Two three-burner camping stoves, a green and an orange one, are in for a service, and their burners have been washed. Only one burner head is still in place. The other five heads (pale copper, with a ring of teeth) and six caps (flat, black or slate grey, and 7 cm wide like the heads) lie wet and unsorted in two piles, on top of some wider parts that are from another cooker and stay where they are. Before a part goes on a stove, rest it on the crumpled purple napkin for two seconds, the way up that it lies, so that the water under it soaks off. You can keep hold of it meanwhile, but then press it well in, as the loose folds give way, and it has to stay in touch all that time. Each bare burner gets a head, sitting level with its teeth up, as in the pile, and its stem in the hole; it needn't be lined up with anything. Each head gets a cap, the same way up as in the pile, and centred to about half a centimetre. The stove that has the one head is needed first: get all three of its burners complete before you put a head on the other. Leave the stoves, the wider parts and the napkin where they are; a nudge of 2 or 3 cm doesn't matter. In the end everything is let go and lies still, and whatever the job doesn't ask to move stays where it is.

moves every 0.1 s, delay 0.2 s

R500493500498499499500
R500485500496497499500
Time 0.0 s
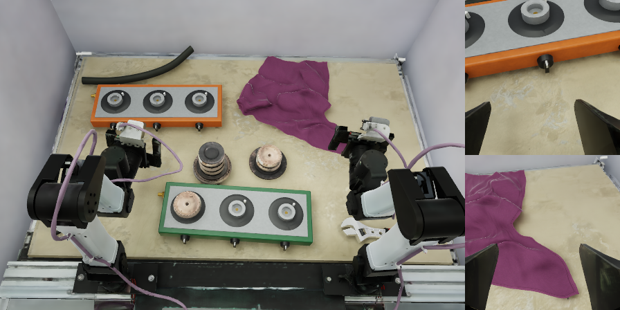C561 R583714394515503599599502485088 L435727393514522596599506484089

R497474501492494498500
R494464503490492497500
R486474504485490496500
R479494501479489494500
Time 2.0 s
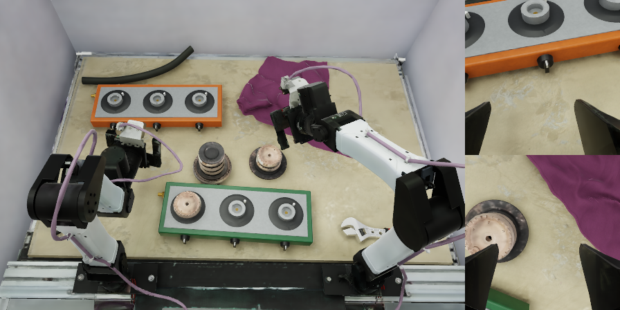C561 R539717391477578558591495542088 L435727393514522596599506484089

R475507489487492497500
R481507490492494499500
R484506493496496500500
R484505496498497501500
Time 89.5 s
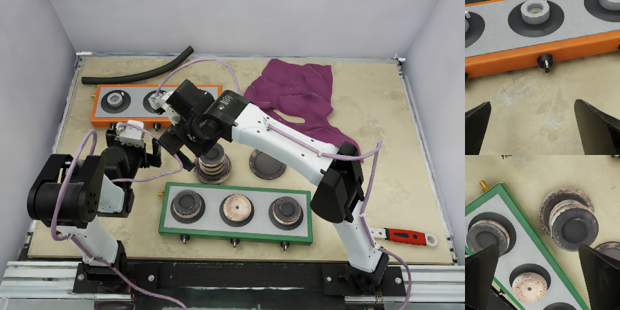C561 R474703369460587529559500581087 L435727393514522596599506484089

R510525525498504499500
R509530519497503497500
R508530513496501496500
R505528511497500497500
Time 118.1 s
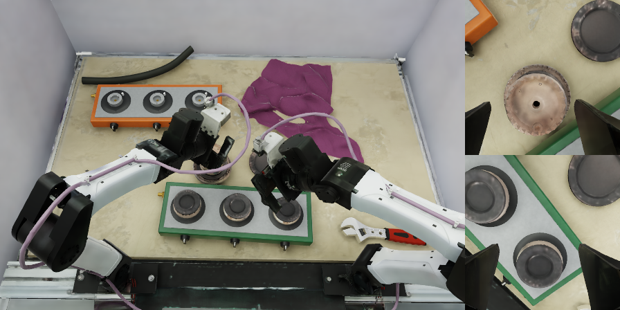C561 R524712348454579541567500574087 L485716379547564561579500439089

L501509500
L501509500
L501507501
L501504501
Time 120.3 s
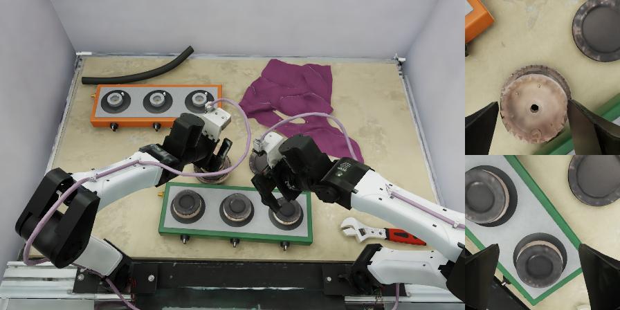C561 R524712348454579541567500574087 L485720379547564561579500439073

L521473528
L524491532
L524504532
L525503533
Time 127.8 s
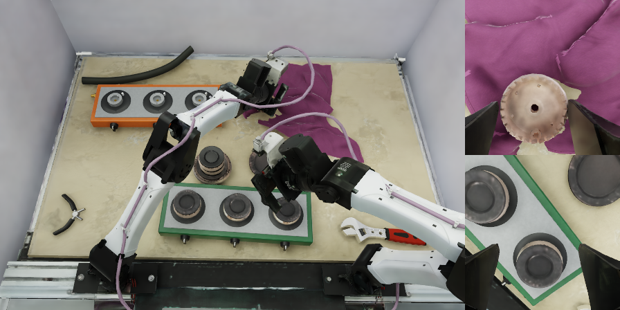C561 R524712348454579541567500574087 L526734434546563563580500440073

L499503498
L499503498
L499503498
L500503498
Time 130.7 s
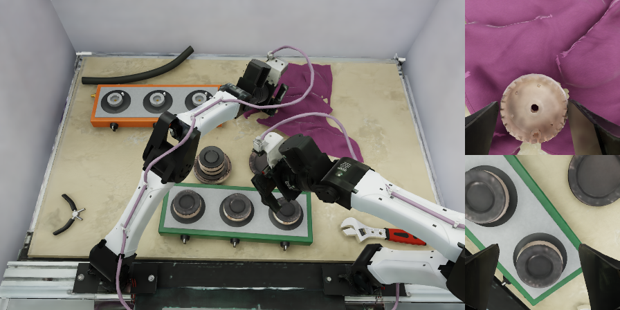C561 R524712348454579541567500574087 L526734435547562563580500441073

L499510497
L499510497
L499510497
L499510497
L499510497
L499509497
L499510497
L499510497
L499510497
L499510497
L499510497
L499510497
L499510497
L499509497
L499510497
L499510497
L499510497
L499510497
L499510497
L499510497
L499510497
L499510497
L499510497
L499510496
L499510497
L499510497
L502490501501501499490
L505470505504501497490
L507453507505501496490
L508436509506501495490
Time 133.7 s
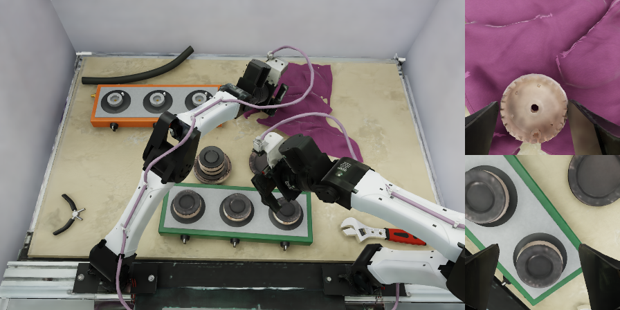C561 R524712348454579541567500574087 L526734435547562563581500441073

L505445506504501497490
L502455505504501497490
L501458509506500496490
L501459512507500495490
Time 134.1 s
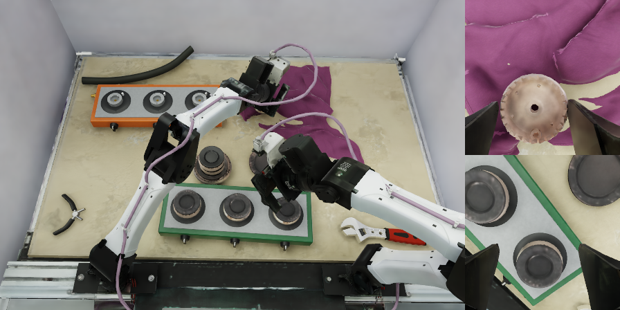C561 R524712348454579541567500574087 L526733431544568558580499440073

L502458513508500495490
L503457514509500495490
L504456515509500494490
L504456516510500494490
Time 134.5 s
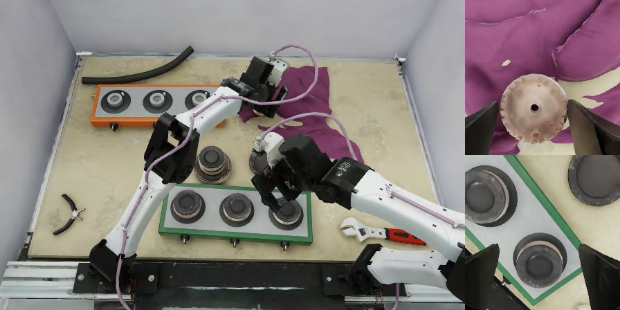C561 R524712348454579541567500574087 L525734430543571556580499440073

L503450516510500494490
L501443517510500494490
L490439516512498492490
L479434517516496490490
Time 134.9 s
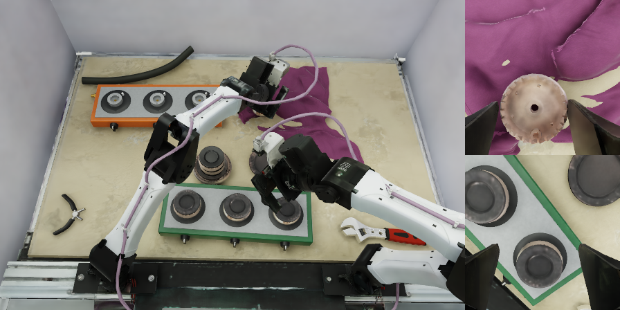C561 R524712348454579541567500574087 L524734429543572555580499440073

L470431518522494487490
L475431522521494487490
L487432531522495487490
L501432537522496487490
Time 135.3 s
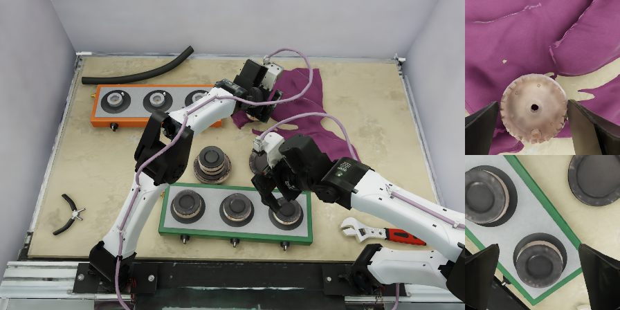C561 R524712348454579541567500574087 L518733424542573554580498441073

L507433534521498488490
L508433532521498488490
L508433532521498488490
L508434531520498489490
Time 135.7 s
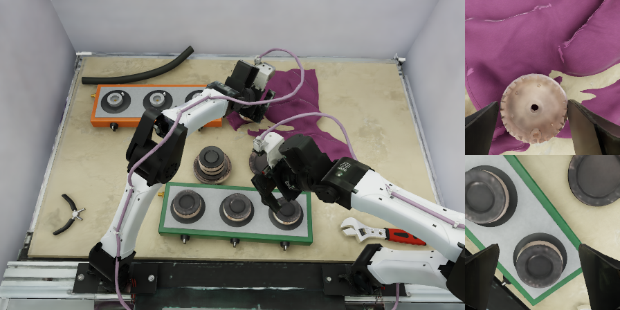C561 R524712348454579541567500574087 L514733425541572555582498442073

L494435527523496487490
L480443520524494487490
L467458513523492487490
L463471512520491489490
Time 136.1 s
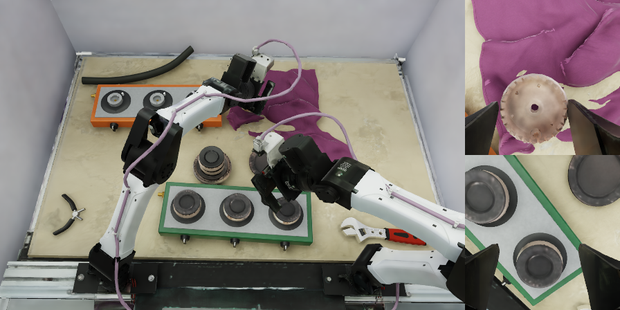C561 R524712348454579541567500574087 L513723428544564563583498444073

L464478514519491490490
L466481513514491493490
L467479512510491495490
L466478512504491498490
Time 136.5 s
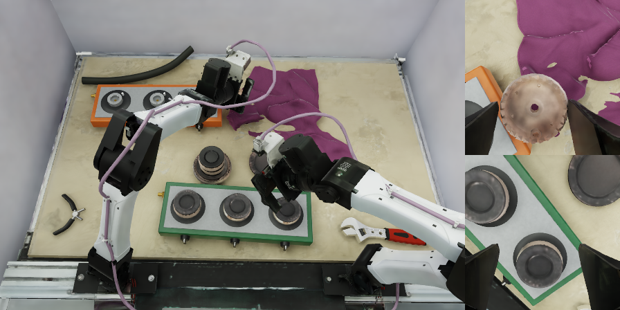C561 R524712348454579541567500574087 L499719427542553573587499451073

L464480509499491501490
L462487507494491502490
L465492506492492503490
L476492507494494502490
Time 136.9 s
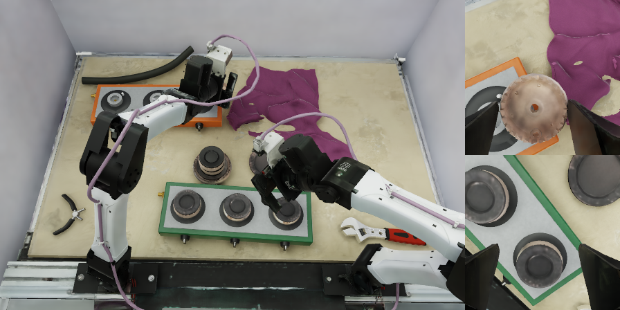C561 R524712348454579541567500574087 L487715429535553577591500458073

L482495508497496501490
L487499507
L490500508500499500490
L493501507
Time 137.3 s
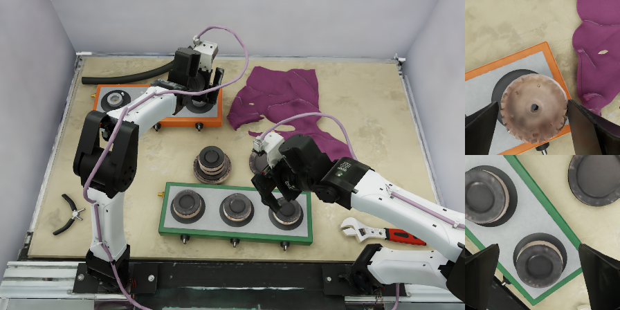C561 R524712348454579541567500574087 L478715430528560574594500465073

L497503506501500500490
L501505504501501500490
L502507503500501500490
L500510502
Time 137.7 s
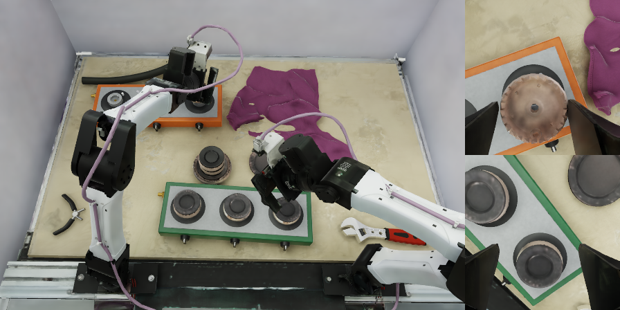C561 R524712348454579541567500574087 L474716430526562574594500467073

L499512502499501500490
L499513502
L500512502
L502511502
L504510502
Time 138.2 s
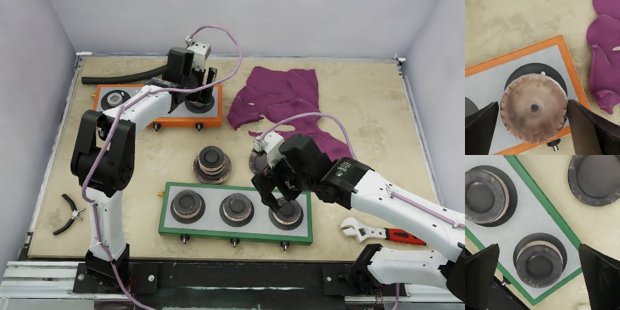C561 R524712348454579541567500574087 L473717430526562574595500468073

L504509502
L504509502
L503509502
L503508503
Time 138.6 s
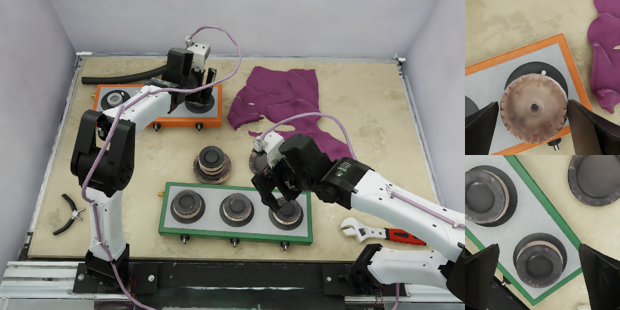C561 R524712348454579541567500574087 L473717430526563573595499468073

L503506504
L502507503
L501507502
L501504500
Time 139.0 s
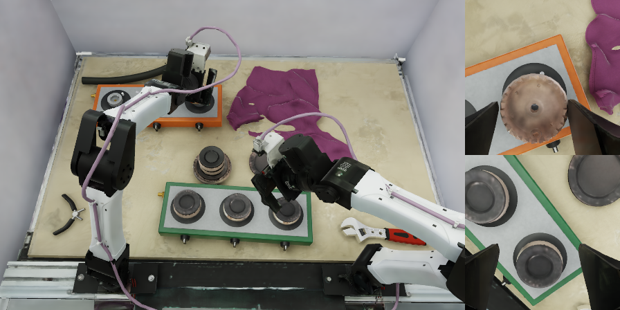C561 R524712348454579541567500574087 L473718430527562574594499467073

hold
hold
hold
L500503503
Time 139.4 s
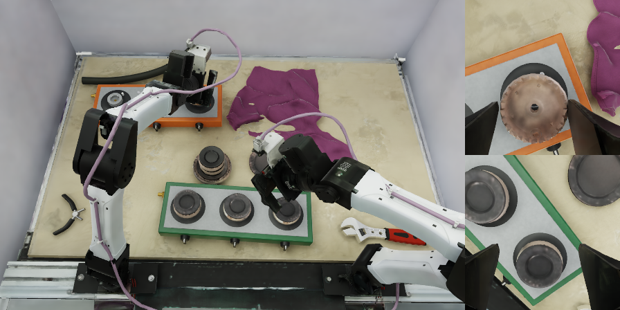C561 R524712348454579541567500574087 L473720431527563573594499467073

L500508505
L500508505
L501510505
L501507505
L501505506
L500504505
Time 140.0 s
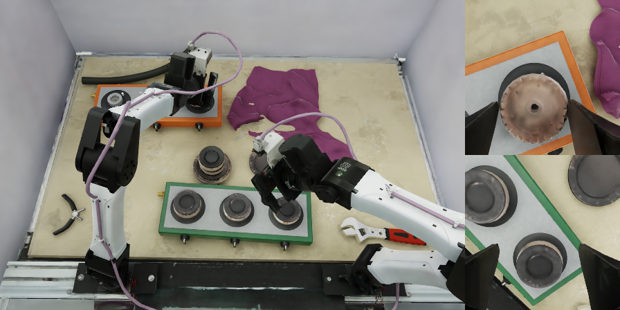C561 R524712348454579541567500574087 L474723431527563573594499466073

L500504504
L500505503
L500506503
L499506502
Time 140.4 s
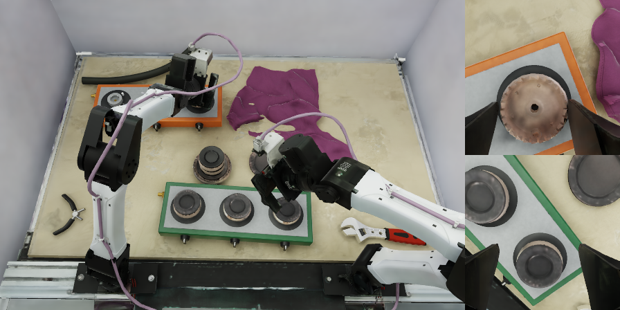C561 R524712348454579541567500574087 L474724432527563573594499466073

L499506500
L499504499
L499503500
L499503500
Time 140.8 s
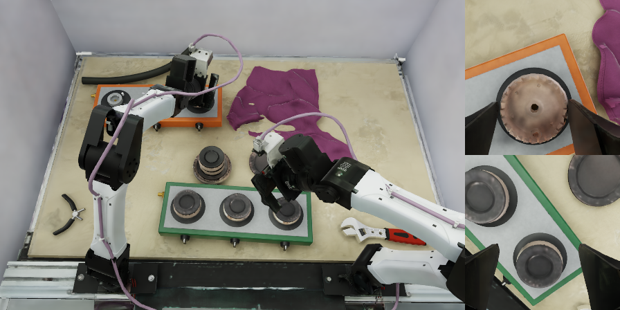C561 R524712348454579541567500574087 L474725433527562574594499466073

L499503500
L499502500
L499502500
L499502500
L499502500
L499502499
L499502499
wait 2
R502501506500501500500
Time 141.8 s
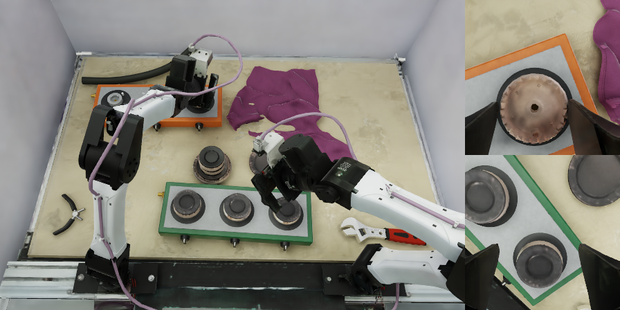C561 R524712348454579541567500574087 L474726433527562574594499466073

R504502513500502500500
R507504526500504500500
R507504536500505500500
R505503542500505501500
R504501544501504501500
R503501543502504502500
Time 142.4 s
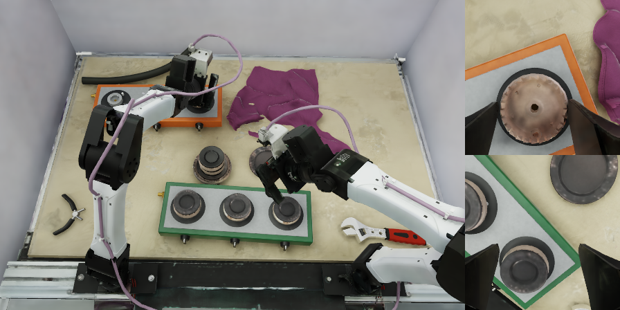C561 R528714355459581543573501568087 L474726433527562574594499466073

R503501543502504501500
R504501543501505501500
R504501545501506501500
R505502545501507501500
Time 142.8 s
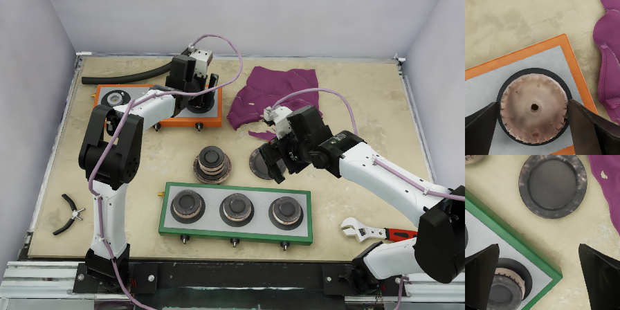C561 R531716368464582545579501561087 L474726433527562574594499466073

R506503544501507501500
R506503543501507501500
R507503544501508500500
R508503544500509500500
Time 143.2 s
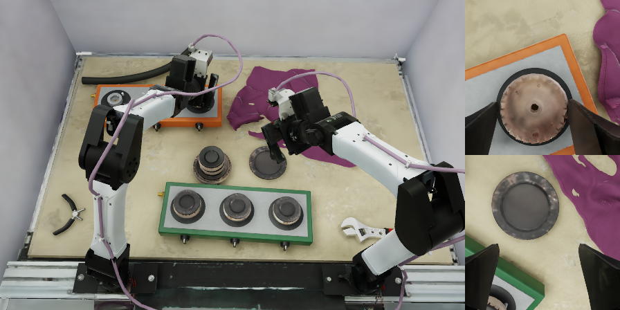C561 R534718382469583547585501553087 L474726433527562574594499466073

R508503544500509500500
R510505543500510500500
R512506541499511499500
R512507540498511499500
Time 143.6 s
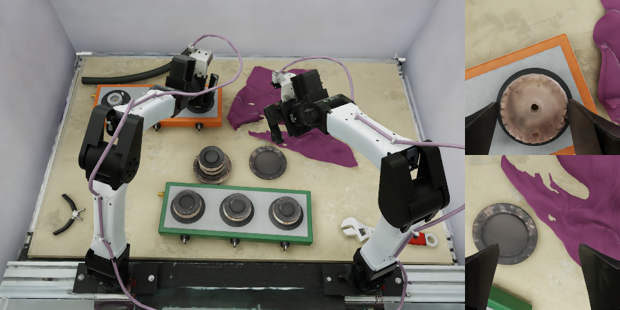C561 R536719396473583550589501546087 L474726433527562574594499466073

R513508539497511499500
R514509538497510499500
R515510536496510498500
R511511537498509499500
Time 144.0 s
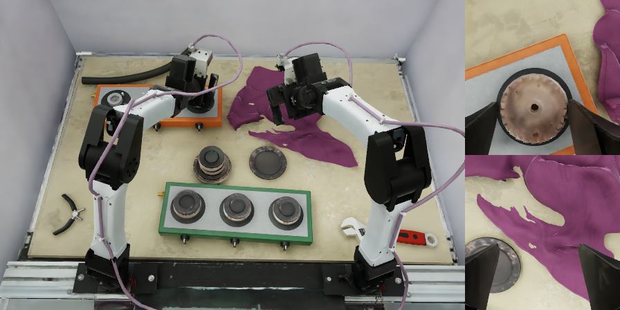C561 R539721411478582552593501538087 L474726433527562574594499466073

R508511538501508500500
R505511527501506501500
R502515523503504501500
R498517525506503502500
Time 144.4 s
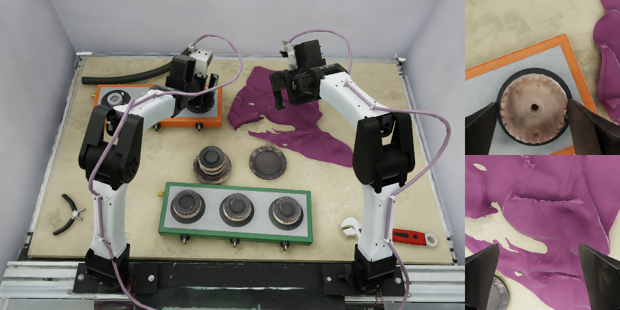C561 R542723424483582554595500530087 L474726433527562574594499466073

R498521519504502501500
R499523512502502501500
R501519505500502500500
R502516501499502500500
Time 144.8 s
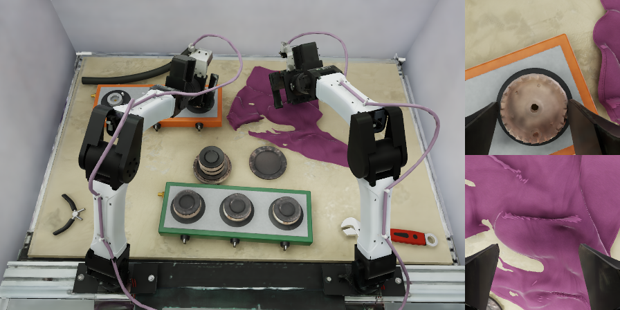C561 R542730428483581555596500529087 L474726433527562574594499466073

R503517497498502499500
R504520495497502499500
R504519494496502499500
R504520492496501499500
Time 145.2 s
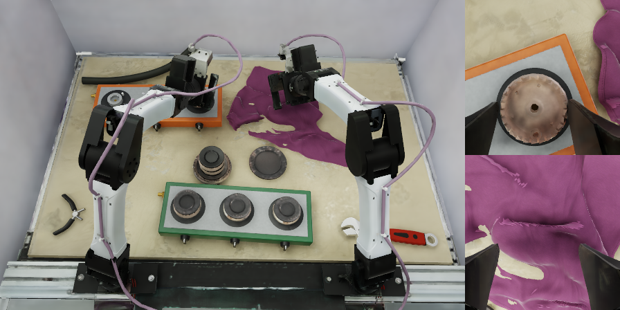C561 R542732430483581556596500529087 L474726433527562574594499466073

R505521491495501499500
R505522490495501499500
R505522490495501499500
R505522490495501499500
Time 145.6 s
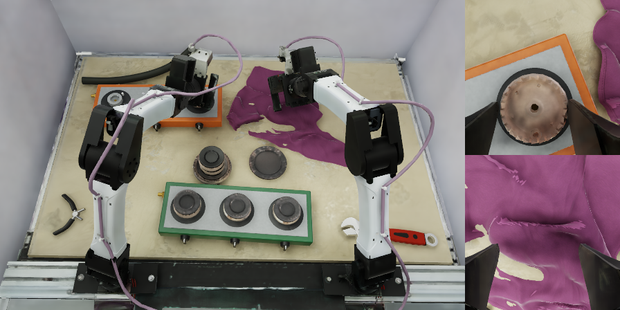C561 R542734429483582555596500529087 L474726433527562574594499466073

R504519491496501499500
R503517493496501499500
R503515493497501499500
R503515493497501499500
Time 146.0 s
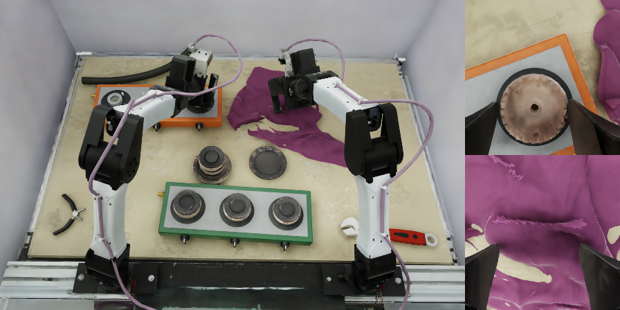C561 R543736428484583553596500528087 L474726433527562574594499466073

R503514494497501499500
R503514494497501499500
R503512494497501499500
R502510495
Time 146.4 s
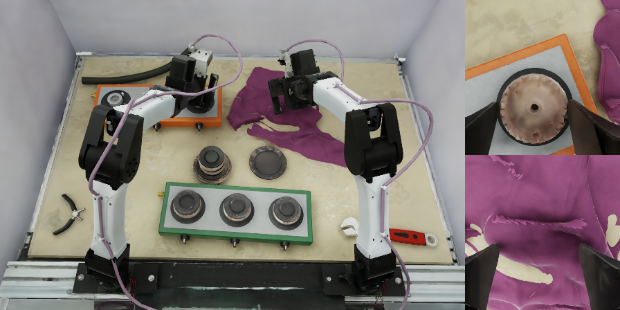C561 R543737428484583553596500528087 L474726433527562574594499466073

R502509495
R502508495
R502508495
R502507495
